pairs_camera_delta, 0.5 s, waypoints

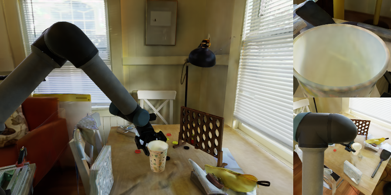R 44 232 735, 39 58 -71, -90 9 -42, 79. Camera 501, 0 -98 -21

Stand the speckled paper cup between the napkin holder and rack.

position x=-4 y=+44 z=+3 rotation rx=-0.5 ry=+2.1 rz=+0.2
